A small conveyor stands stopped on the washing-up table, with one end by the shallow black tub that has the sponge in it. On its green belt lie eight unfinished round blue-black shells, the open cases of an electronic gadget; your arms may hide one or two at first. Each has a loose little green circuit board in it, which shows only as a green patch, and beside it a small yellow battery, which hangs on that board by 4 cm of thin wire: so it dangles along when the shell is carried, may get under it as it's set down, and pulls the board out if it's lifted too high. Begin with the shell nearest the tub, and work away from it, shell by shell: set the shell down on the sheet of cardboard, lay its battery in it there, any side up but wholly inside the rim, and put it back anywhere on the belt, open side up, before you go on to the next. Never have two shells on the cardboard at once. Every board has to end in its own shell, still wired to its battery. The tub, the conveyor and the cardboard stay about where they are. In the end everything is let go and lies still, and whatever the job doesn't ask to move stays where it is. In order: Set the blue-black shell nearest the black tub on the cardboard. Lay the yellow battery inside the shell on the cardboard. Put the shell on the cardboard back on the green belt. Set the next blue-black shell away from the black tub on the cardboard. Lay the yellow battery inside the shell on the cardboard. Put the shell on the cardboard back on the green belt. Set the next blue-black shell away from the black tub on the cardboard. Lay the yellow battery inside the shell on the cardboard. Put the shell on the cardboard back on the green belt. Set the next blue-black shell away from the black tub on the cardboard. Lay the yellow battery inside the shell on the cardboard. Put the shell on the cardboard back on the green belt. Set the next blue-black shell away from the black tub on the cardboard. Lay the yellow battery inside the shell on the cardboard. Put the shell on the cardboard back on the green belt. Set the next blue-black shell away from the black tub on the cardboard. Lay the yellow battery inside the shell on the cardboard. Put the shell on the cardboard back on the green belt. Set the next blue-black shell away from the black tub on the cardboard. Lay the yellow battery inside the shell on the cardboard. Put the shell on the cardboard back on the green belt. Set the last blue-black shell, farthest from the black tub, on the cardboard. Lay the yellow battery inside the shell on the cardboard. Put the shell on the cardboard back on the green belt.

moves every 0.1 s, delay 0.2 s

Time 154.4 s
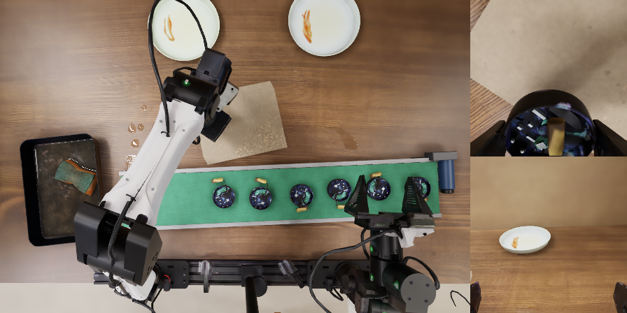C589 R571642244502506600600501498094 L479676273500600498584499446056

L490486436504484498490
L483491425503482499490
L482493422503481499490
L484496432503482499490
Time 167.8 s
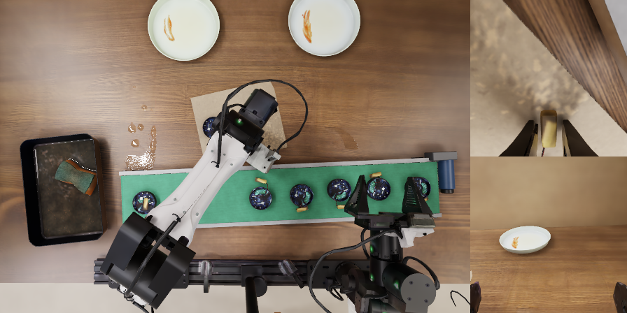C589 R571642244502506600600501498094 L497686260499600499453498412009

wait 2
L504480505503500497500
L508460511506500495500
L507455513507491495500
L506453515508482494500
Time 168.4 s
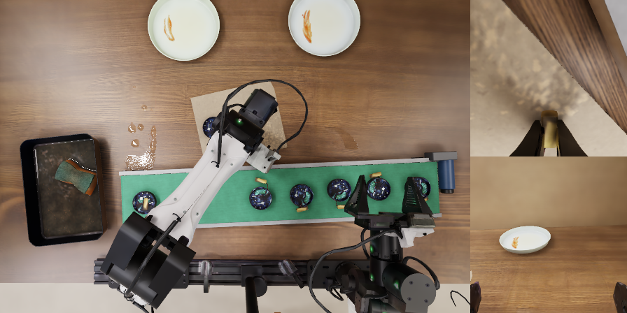C589 R571642244502506600600501498094 L497686259499600498453497412009

L497461515507464494500
L491469518506449495500
L484480520504438496500
L482486521503432497500
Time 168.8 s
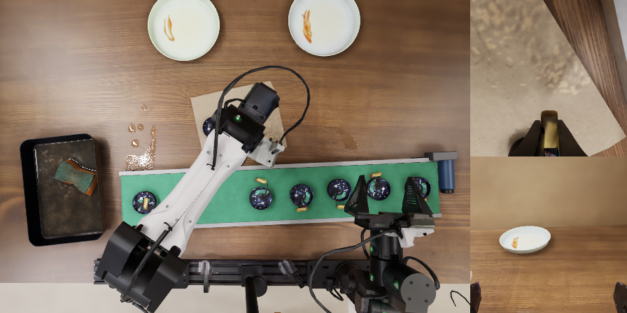C589 R571642244502506600600501498094 L497679262500600500472500404009

L481492520501429498500
L481496519501427498500
L482498518500429498500
L483499517500431498500
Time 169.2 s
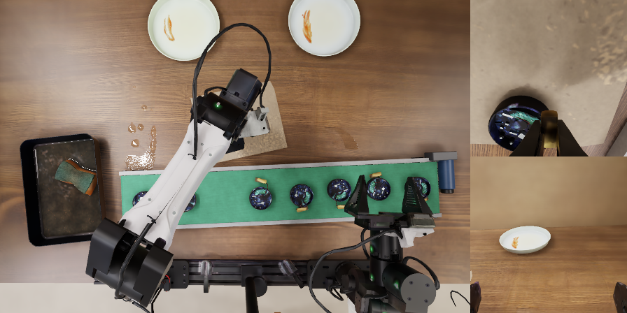C589 R571642244502506600600501498094 L490678267500600501537500407009

L487504512501446499500
L489511506500459500500
L494513501500476500500
L495515497498486501500
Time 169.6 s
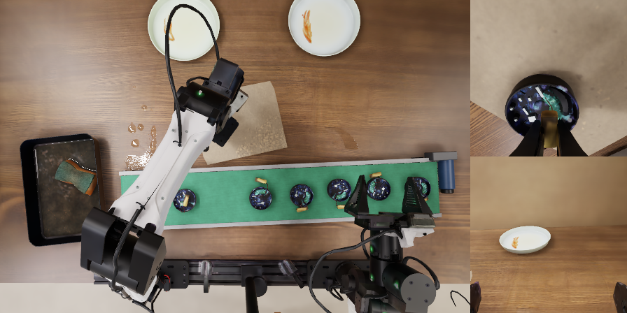C589 R571642244502506600600501498094 L485679272500600500584500446009

L497510497498493501500
L498505499499496501500
L498502499
L498501500
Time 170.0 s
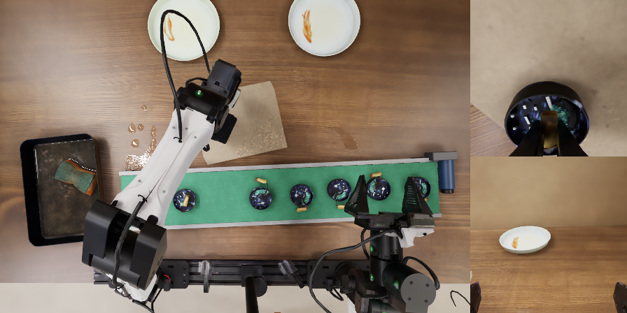C589 R571642244502506600600501498094 L484683272500600499592500460009

L498501500
L498501500
L498501500
L498501499
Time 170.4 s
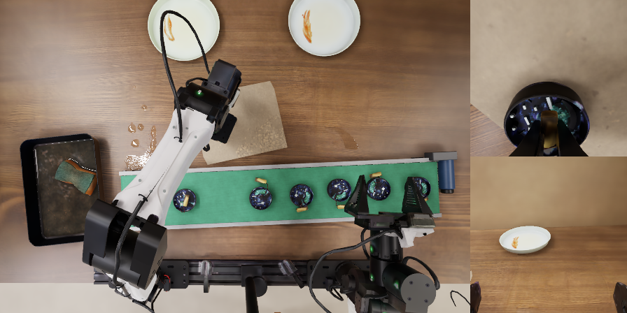C589 R571642244502506600600501498094 L484683272500600499592500461009

L498501499
hold
hold
hold
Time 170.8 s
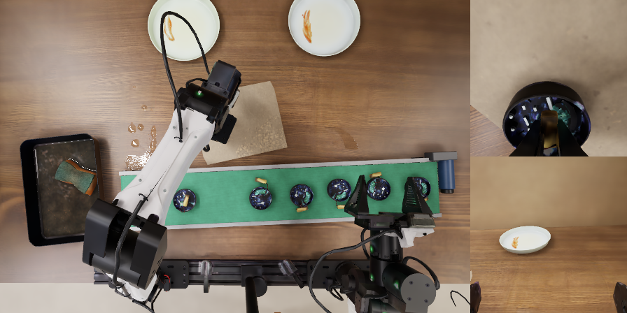C589 R571642244502506600600501498094 L483684271500600498592500461009

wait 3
L500499501501500500512
L500499501501500500512
L500498500500501500508
hold
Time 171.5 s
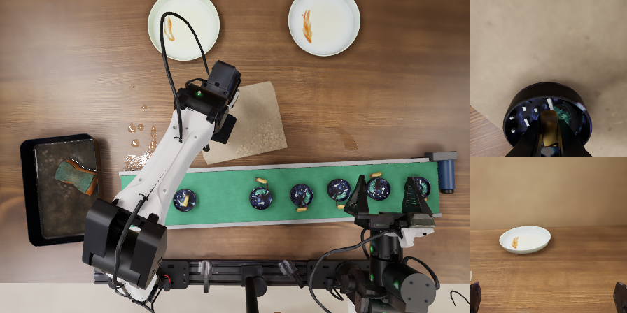C589 R571642244502506600600501498094 L483684271500600498592500462016

hold
L500498500
L502480505504500499500
L504462511507500497500
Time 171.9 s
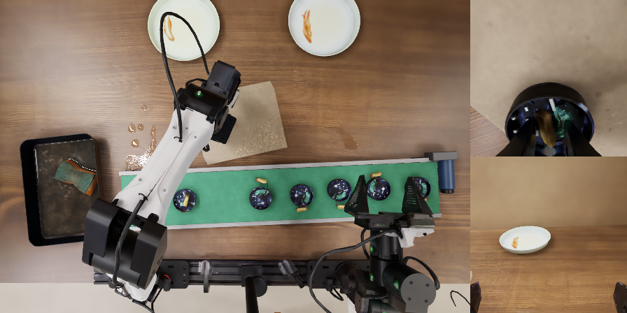C589 R571642244502506600600501498094 L483684271500600498592500462020

L504456512508500497506
L506453516510500496506
L505463514509501496540
L504474511506501497540
L502492506503501499538
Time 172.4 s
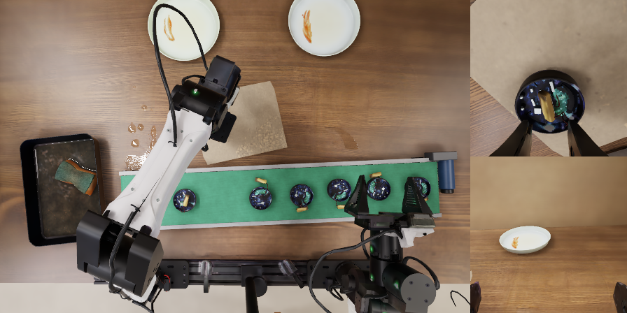C589 R571642244502506600600501498094 L484677272501600501592500462035

L501504505502501499520
L500516501499501500509
L498527496496501502500
L497530494495501502500
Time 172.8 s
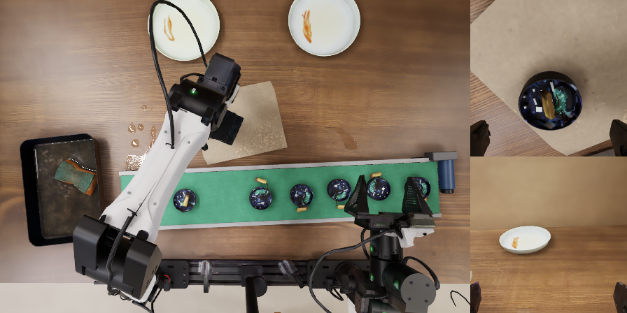C589 R571642244502506600600501498094 L484675273501600502592500462082

L498529495496501502500
L499520497
L499514498
L499510499
